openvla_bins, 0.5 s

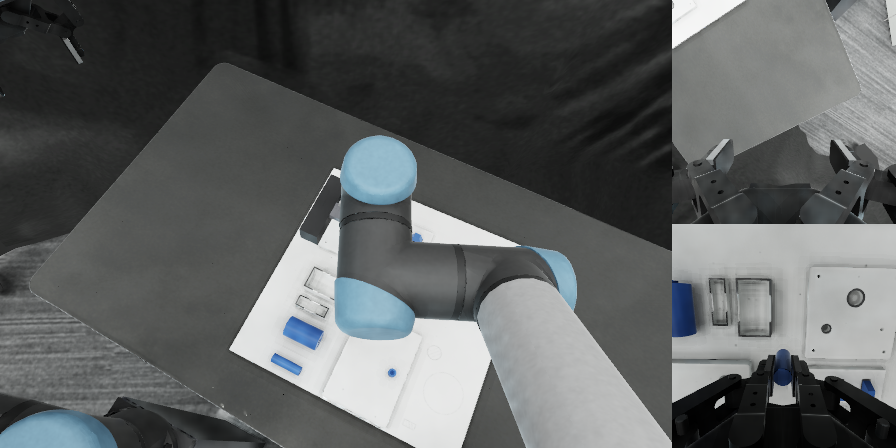R 43 67 723, 0 43 90, 44 -81 38, 15. L -344 -175 531, 0 44 90, -83 50 -25, 85. Camera 766, 0 -43 -90

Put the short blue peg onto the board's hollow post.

120 96 148 128 128 128 0 128 128 128 128 128 128 254
